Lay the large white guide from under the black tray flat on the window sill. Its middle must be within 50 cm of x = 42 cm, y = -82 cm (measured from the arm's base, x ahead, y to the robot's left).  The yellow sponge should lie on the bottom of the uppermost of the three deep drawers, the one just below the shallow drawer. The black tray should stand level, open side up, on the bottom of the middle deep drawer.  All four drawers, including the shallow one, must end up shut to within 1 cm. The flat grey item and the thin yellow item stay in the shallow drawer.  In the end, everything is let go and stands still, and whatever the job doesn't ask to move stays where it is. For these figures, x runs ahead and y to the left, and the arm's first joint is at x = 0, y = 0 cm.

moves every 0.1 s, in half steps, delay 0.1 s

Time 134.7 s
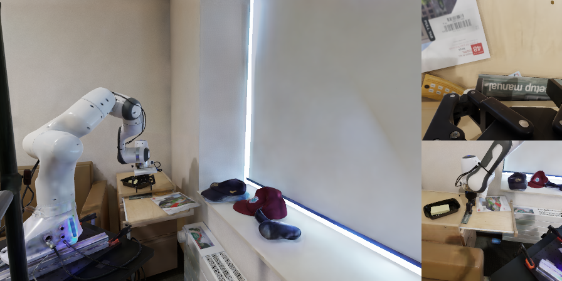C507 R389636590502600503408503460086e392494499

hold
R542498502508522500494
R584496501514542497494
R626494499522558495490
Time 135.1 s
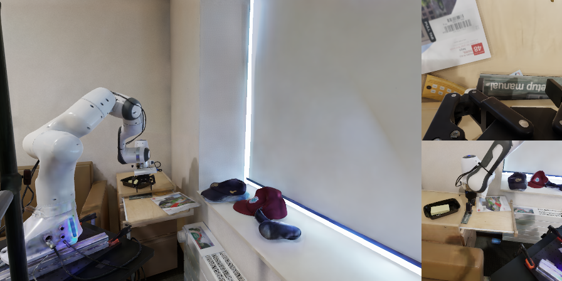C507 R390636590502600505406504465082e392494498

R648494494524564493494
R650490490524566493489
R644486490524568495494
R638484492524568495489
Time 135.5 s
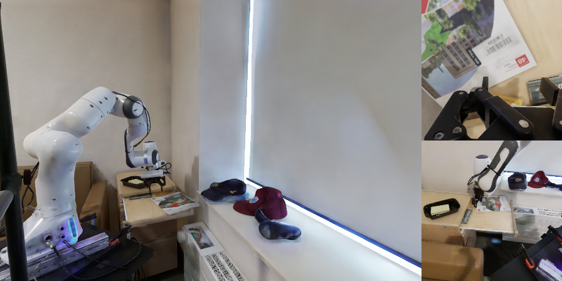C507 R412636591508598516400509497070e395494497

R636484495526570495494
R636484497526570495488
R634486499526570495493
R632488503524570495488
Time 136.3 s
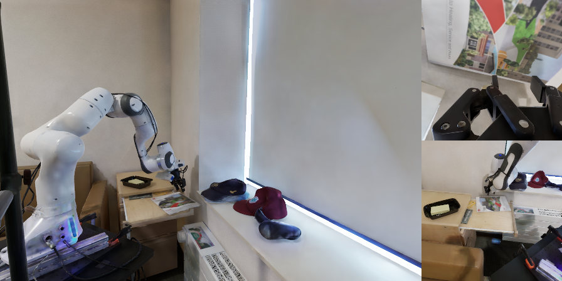C507 R453631587529592527424505564047e396496497

R587560553516538493500
R567562554512524495500
R555556553508514496500
R538540544506506496500
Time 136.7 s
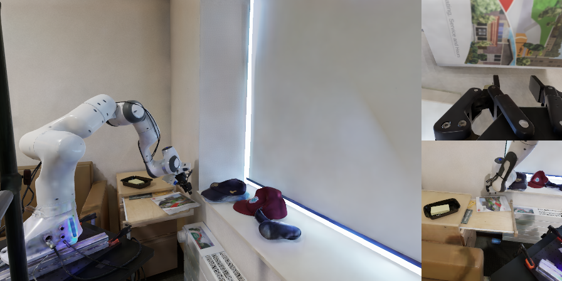C507 R465636590535590527437501578045e396504501

R528524535504504496500
R521514525
R517508521
R513506517
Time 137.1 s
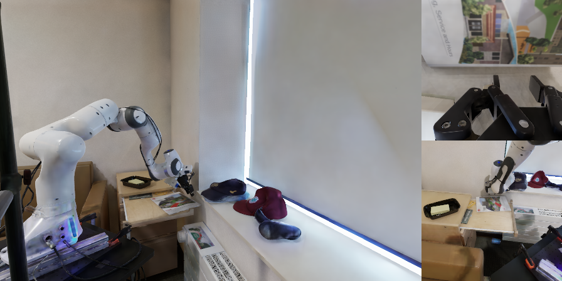C507 R467640593536589528439500579045e397510503

R513506515
R509508512
R504508508
R500508504
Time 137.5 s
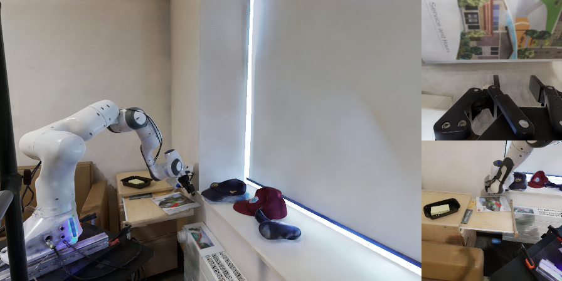C507 R469640595537588529440499580045e397512503

hold
hold
R502496496
R502496494
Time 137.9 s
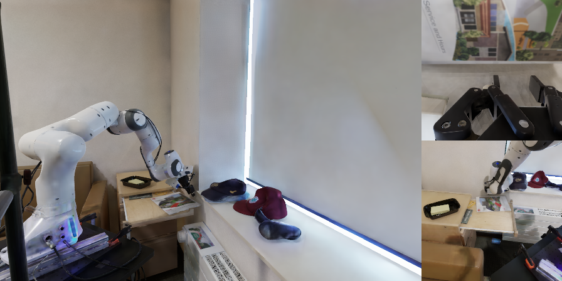C507 R469641596537588528439500579045e397514504

R502496494
R498496496
R498496496
R498496496
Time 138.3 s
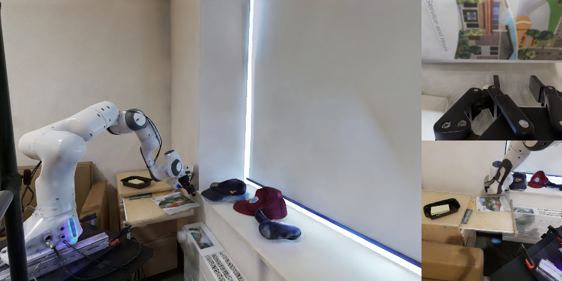C507 R469641595537588528439501579045e397513504

R498496496
R498496496
R496496496
R498496496
R496496496
R496498496
R496498496
R496500496
R496500496
R496502498
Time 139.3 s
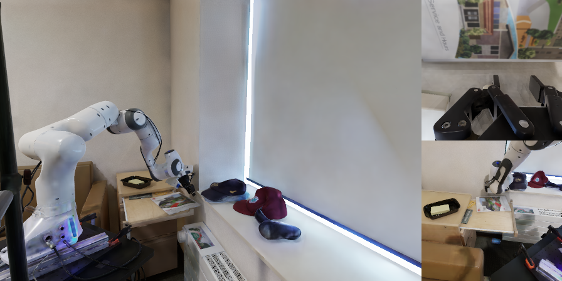C507 R469640595537589528439501579045e397513504

hold
hold
hold
hold
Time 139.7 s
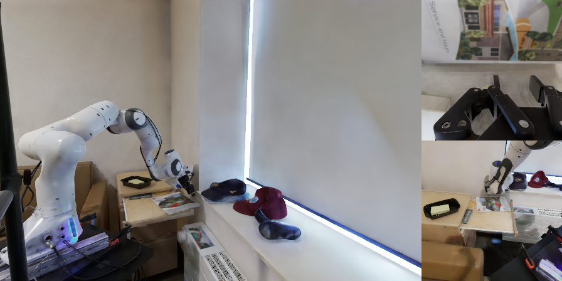C507 R469641595537589527439501579045e397513504

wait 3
R504512502
R506524504
R506536504
R506546506
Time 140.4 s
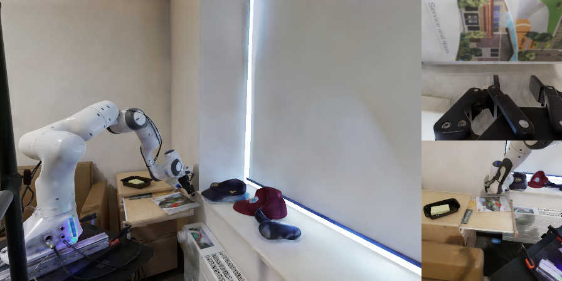C507 R469641594537589527439500580045e397513504

R502548504500504498500
R500544504502510498500
R494534502504518496500
R490524501504524496500
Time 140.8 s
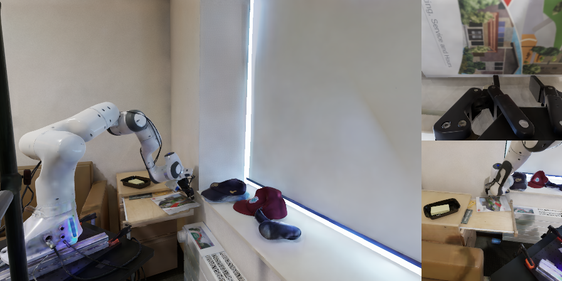C507 R468646592536590525441501581045e397515504

R486518495504522494500
R479514485502518494500
R477512477502514494500
R478508471502512494500
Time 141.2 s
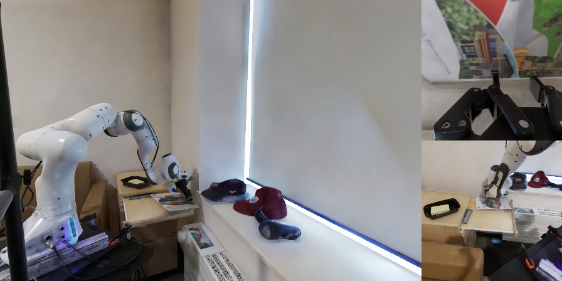C507 R464648590538590522449501586045e392515507

R478502467504510496500
R476496467504508496500
R474492465504508496500
R474490465504508496500
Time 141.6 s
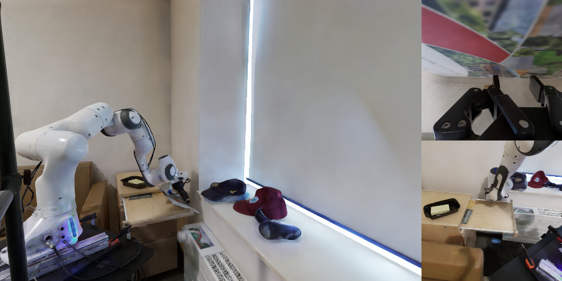C507 R461649586539590521451502587045e388514508

R476492473504508496500
R481496481504506498500
R485500487
R489504491
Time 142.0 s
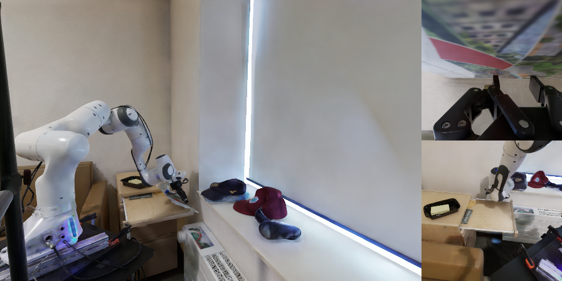C507 R460648584541589520453501588045e385512508

R498484496
R504462500
R502454498500524506500
R502450496499546516500
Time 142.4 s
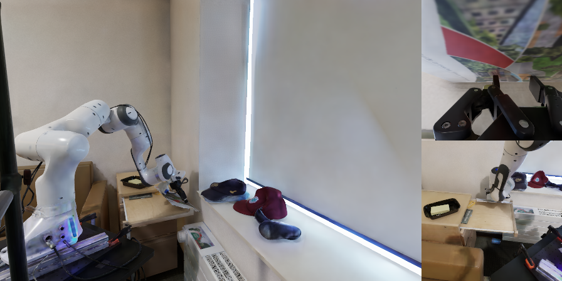C507 R459646583540589520454500589045e385510508

R496460492495570526500
R486470495494582532500
R486476503496590536500
R488484507498592536500
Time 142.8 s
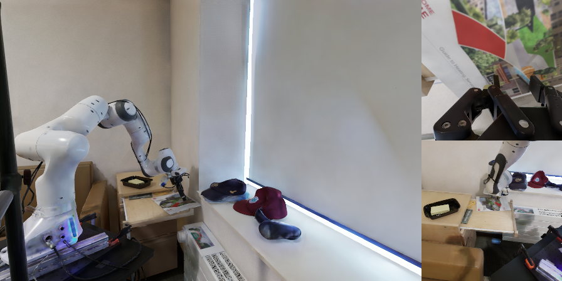C507 R458641579533594505485500599045e384504506

R498502508498590534500
R507518510498584532500
R513522517499560520500
R519524523501536510500
